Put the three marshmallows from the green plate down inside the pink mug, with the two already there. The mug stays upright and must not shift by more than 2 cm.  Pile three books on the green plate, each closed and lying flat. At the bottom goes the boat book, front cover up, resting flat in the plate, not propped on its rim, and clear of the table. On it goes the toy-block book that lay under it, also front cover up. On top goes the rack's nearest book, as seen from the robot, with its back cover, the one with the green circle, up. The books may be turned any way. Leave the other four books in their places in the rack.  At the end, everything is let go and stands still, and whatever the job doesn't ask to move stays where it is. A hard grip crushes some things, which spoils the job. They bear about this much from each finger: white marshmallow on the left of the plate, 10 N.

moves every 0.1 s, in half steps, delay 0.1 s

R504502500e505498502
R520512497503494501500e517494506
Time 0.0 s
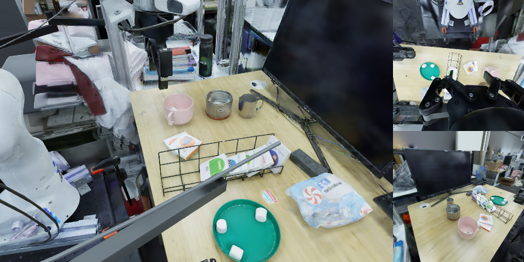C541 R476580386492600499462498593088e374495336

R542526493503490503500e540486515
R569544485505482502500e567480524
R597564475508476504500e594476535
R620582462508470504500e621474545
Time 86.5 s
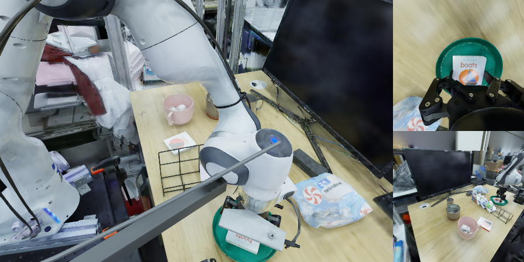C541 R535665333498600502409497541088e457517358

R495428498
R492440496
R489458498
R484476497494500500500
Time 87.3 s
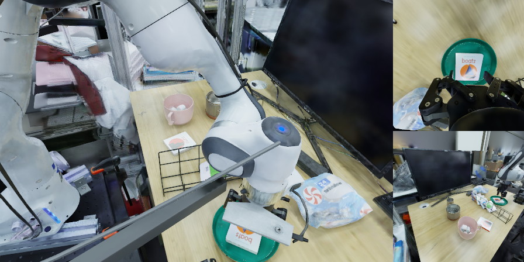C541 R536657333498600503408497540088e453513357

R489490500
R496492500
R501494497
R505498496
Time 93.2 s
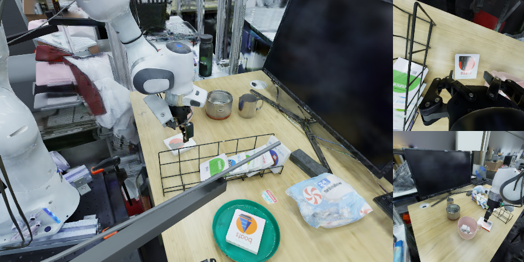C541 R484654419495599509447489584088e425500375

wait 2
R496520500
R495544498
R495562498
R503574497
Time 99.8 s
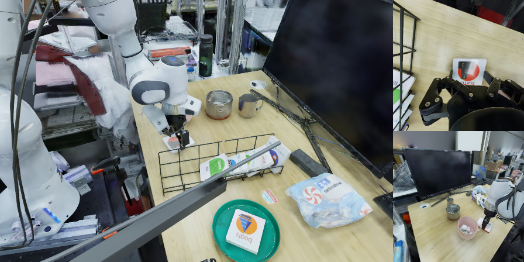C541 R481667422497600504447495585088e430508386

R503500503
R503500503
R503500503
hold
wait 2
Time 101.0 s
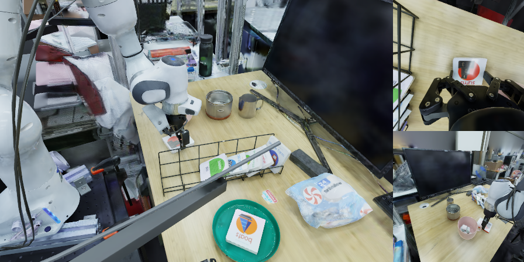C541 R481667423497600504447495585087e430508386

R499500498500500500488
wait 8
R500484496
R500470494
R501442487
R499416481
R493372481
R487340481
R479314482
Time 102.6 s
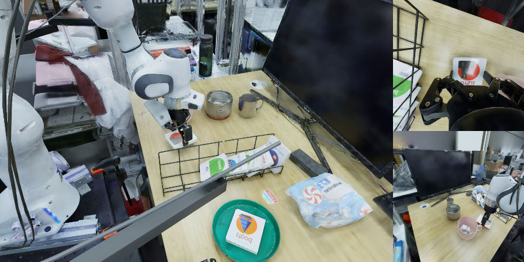C541 R484659421498600503447496585087e426504381

R474302482
R488328455503494501490
R502358431503488501490
R529412389501482502490
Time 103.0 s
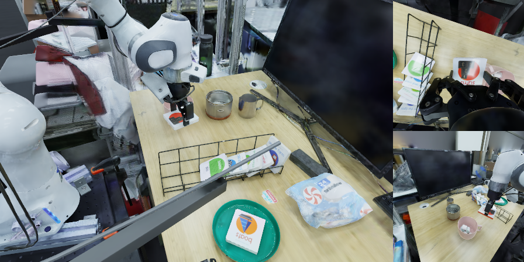C541 R485634420498600504446496584087e416495363

R552452357501474502490
R568480338499468503490
R574492332499466503490
R576494335498464501490
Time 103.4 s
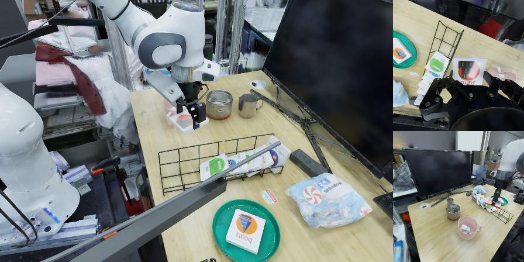C541 R494627401497600504439494579087e412492352

R580492342498462501490
R585490345498462501490
R592492346496462501490
R595494348497462503490
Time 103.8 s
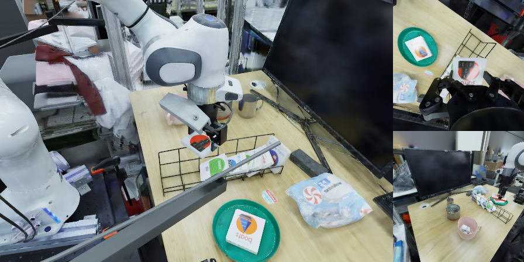C541 R506626377497600505427494568087e414493349

R597498349497464503490
R598510355497466503490
R595520358497466503490
R583558380498470505490
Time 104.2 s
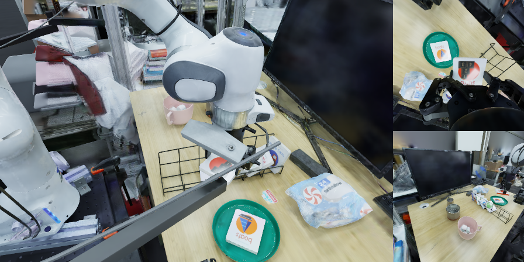C541 R519626354496600504418495556087e422495352

R573592398498472505490
R560620420496476506490
R555636435495480504490
R551626447494484502490
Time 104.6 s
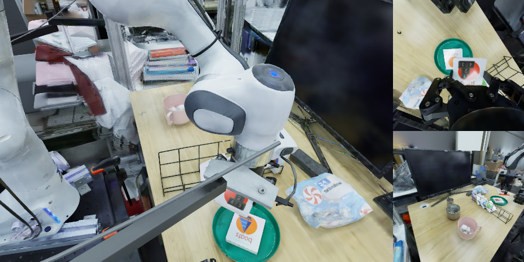C541 R526637339494600504412493547087e436502359

R547610455496486500490
R544580464499488498490
R541554472500490496490
R534526483500492496490
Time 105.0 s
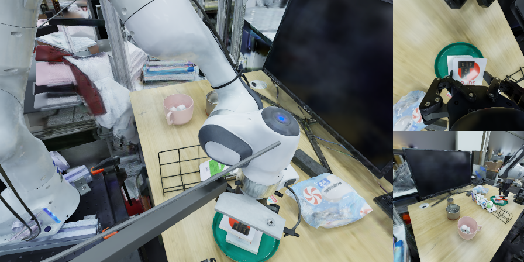C541 R530654333491600501410492543087e450512363

R528508490502494495490
R524496495502494495490
R521492499502496495490
R516492498502496495490
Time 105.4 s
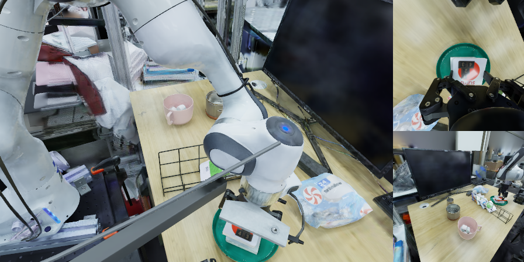C541 R532657332491600501410492542087e454515363

R515494499502496495490
R512496498
R508496497
R504498499
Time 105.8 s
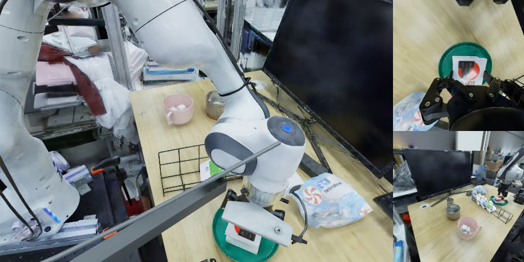C541 R533657331493600502409493541087e454515363

hold
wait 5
R498514501
R498528501
R497538499
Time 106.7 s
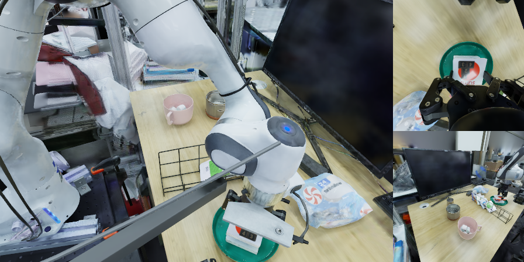C541 R534657332494600502409494540087e454515363

R497544497
R498536494
R500526494
R502514495
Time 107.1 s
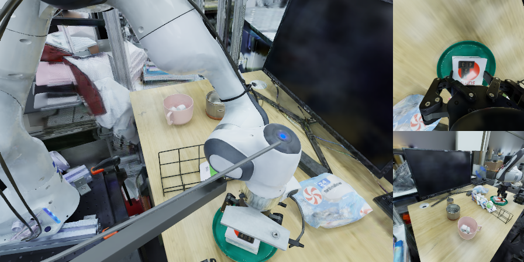C541 R533661332494600503409493541087e456517363

R505508496
R505506496
R505506496
R503506497
R503506497
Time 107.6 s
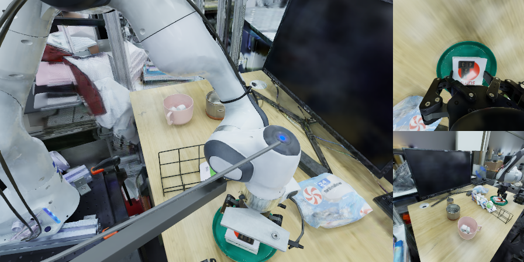C541 R533662332494600502409494540087e456518363

R502504499
hold
hold
hold
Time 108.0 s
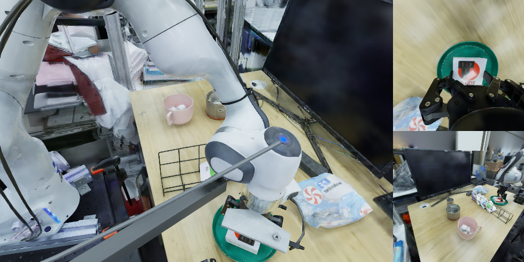C541 R534663331494600502409494540087e457518363

R498498501500500500514
hold
hold
hold
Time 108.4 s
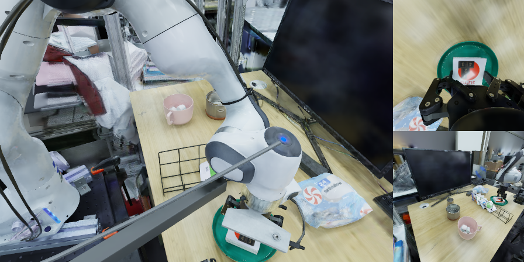C541 R534663331494600502409494540088e457518363

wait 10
R498496501
R498492501
R498486501
R498482501
R498468501
R496458500
R492446501
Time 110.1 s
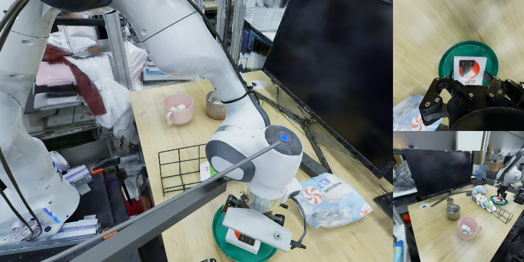C541 R535661331495600502409495540088e456517363

R488436502
R482450503
R480464503498502507500
R477482502498502507500
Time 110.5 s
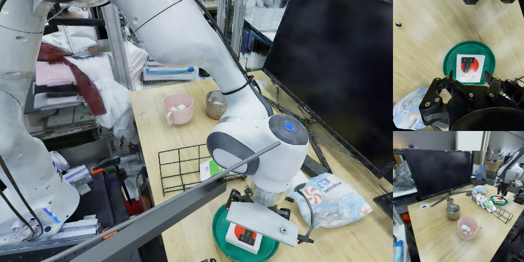C541 R536654331497600503408496539088e453515362

R477492502496502508500
R478494499496502508500
R481494501496502506500
R485492501
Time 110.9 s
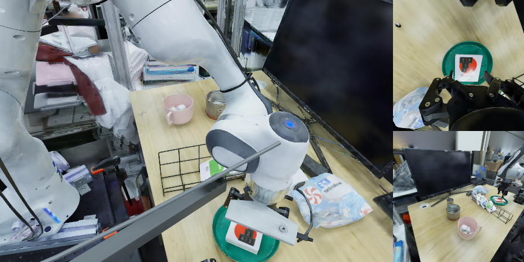C541 R535653331495600503408494540088e452513362

R492492501
R496494501
R497496499
hold
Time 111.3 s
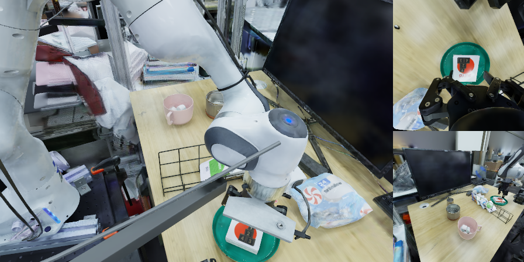C541 R534653332494600502409494540088e451513362

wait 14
R503502501e504502499
R503502503500502500500e504502500
R504502505501506502500e504504500
R505502509501510502500e504504500
R505502513501516504500e504504500
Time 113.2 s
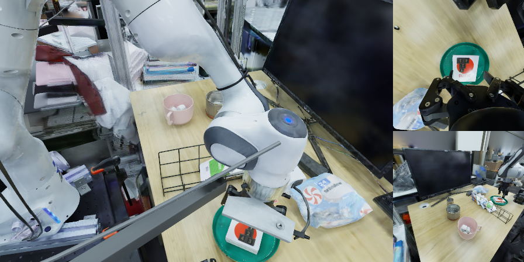C541 R533652332494600502409493541088e451512362

R507500519502520506500e505506502
R508500523500524506500e507506502
R511498524500528506500e508508504
R510498528499530509500e508508504
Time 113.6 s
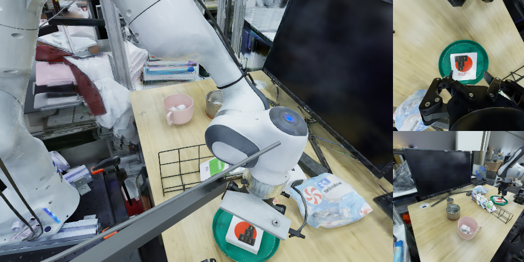C541 R533652334492600503413492549088e451512363

R509498529500534511500e510510505
R509498531498538511500e510512505
R512500532498540511500e513512506
R510502533496542512500e513514506
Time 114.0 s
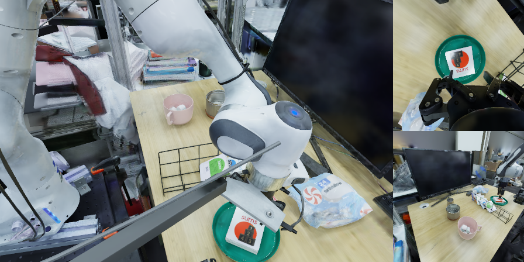C541 R534651339489599504423489563088e451513363

R511502534495544515500e515516507
R511502534493548515500e517518506
R511502536491550516500e518520508
R511504536491552516500e520520508
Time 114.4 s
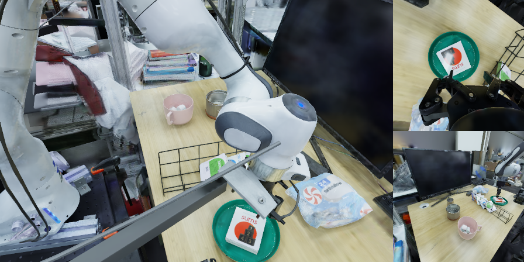C541 R534650345485599506439486578088e451513364

R509504537489552517500e521522509
R507504536487554518500e521522509
R507504536485556518500e521522509
R508502538485558518500e522524509
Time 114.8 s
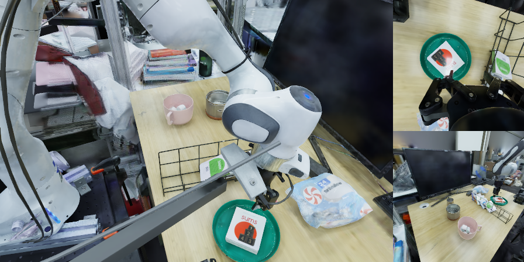C541 R534649351480598506463487592088e452514365

R506502538484558519500e522524509
R506500538482558520500e522524509
R503500537480558520500e522524509
R503498537477560519500e522524509
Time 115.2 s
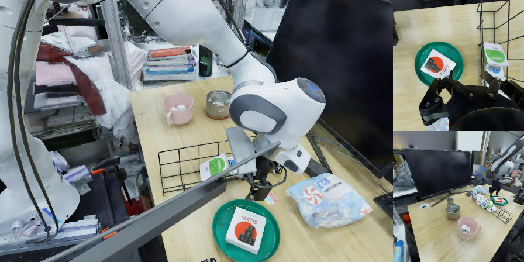C541 R533648358474596506491492599088e453515366

R502498535477560519500e522524509
R502498535475560520500e522524507
R500498534475560518500e522526507
R500496534473558519500e522526507
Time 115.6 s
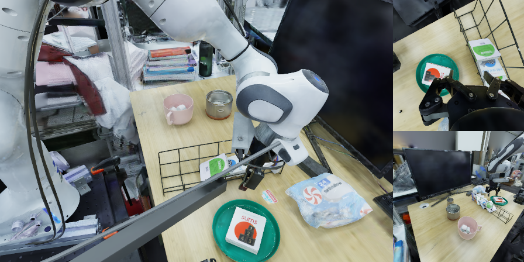C541 R532645364468595504521503598088e454516367

R499496532472558517500e522526507
R498496530470556517500e522526507
R498494530470556517500e522526507
R498494529470556516500e524526506
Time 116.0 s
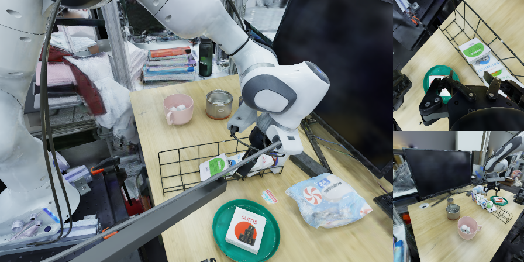C541 R531643369462593502547517586088e454517368

R498494529470554516500e522526507
R497494527469552514500e522526507
R496494525469550514500e524526506
R496494525469550514500e523526504
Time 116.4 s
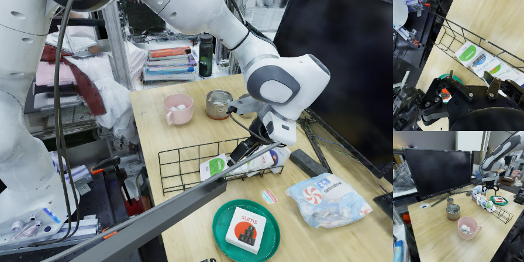C541 R530640374457591499567532567088e455518369

R496494523469548514500e523526504
R498494522468546512500e523526504
R499496520470542511500e521526505
R499496520472540510500e521526505
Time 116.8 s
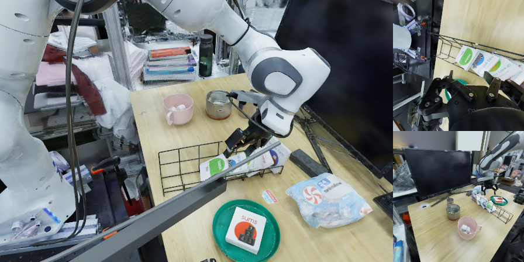C541 R528638377453588496578543544088e456519369

R498496518472538510500e521526505
R498498518474536510500e519524506
R497498516475532507500e518524504
R499500515477528506500e518522504
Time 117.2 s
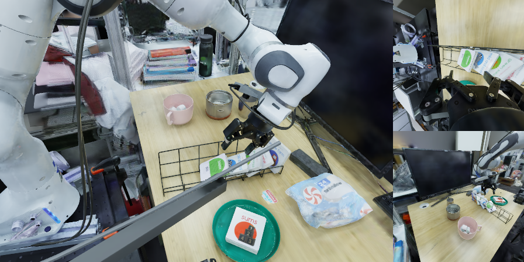C541 R527635380450586493584550523088e456520370

R499500513479526508500e518522504
R498500511481524507500e518522504
R500502511486520507500e518522502
R501504508488516507500e518522502
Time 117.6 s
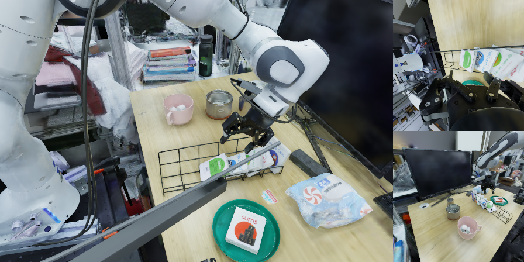C541 R526634382449585491585552507088e457521371

R501506508489512506500e518520502
R500508506494508507500e515520501
R502508506496506506500e515518501
R501508504498504505500
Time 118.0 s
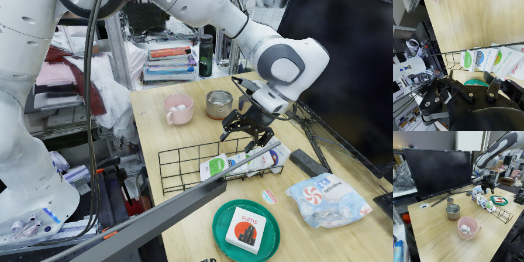C541 R526633382448585490585552500088e457521371

R501510504498504505500
R501510504500502504500
R503510503
R503508503
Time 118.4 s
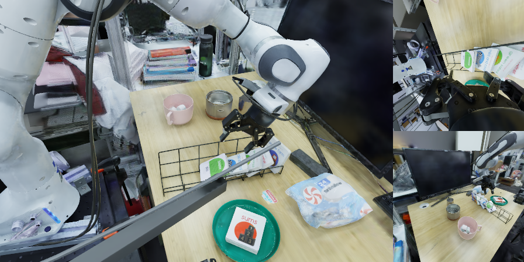C541 R526634382447584490585553499088e458522371

R503504501
hold
hold
R499496503
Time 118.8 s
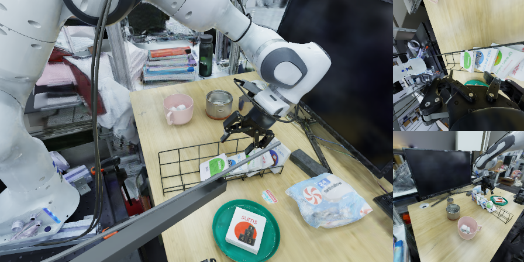C541 R527635382446583490584554498088e459523371

R499496503
R496498501
R496498501
R496498501
R496498501
R496498501
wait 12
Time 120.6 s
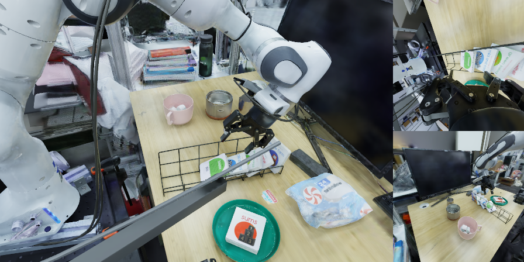C541 R526634383446584490584554498088e459523371

hold
hold
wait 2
R499520498500500500460
R499538496502502499460
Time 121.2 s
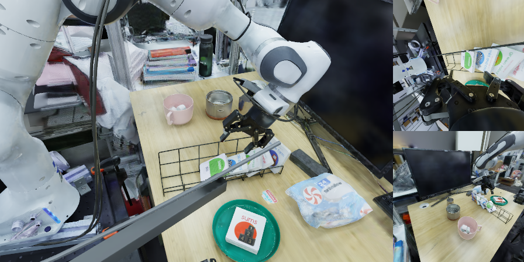C541 R526634383446583490584554498087e458523371

R498558494501502497460
R502574493503502497460
R507578495503502497469
R509576497504500499479
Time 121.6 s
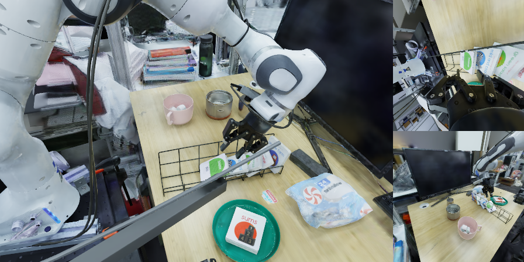C541 R524640382446584491584554498050e459523371

R512566498502500499489
R512558498
R515542499
R515530501
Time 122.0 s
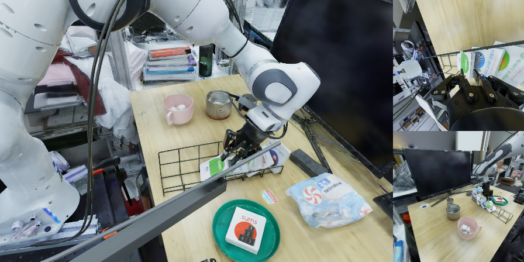C541 R524647381446583490584554497034e461526372

R516520503
R516516503
R516516503
R515514501
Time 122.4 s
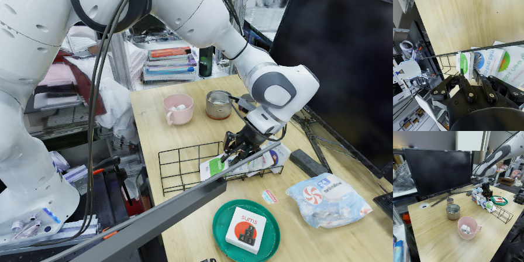C541 R524649381446584491584554497034e461527372

R513512500
R511508500
R508504499
R504500500
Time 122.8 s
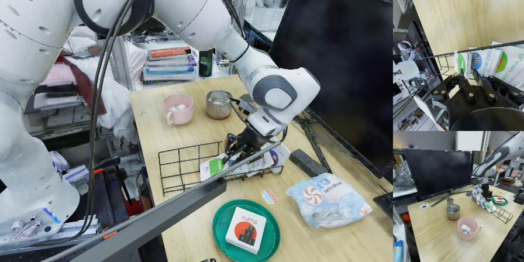C541 R525651381446584491584554497034e462528372

hold
R498496501
R496496501
R496496500
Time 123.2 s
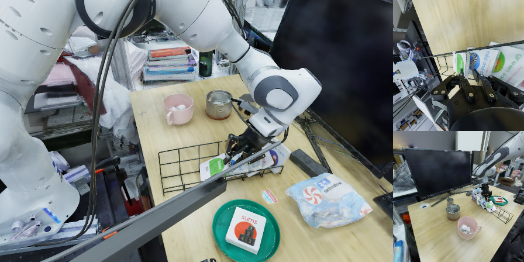C541 R526651381447584492585553498034e463529372

R496496500
R496496500
R496496500
R496496500
R496496500
R496496500
R497496499
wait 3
R497500499
R493502498
R490504497
R487506499
R484508497
R482510498
